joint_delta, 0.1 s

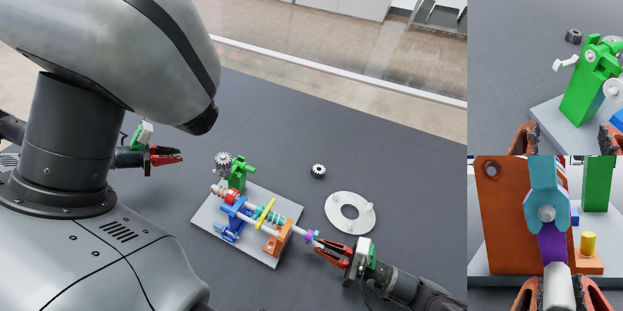R joints -5 126 -104 90 -68 -136, 338 -249 56, -1 100 0, 100 1 -2, 14. L joints 8 110 -39 136 32 -109, 340 173 146, 69 -69 -24, -64 -73 23, 28. Camera 4 -197 696, 57 33 -76, 50 -87 0

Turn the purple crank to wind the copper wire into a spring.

R529510486506496513486 L500500500500500500501
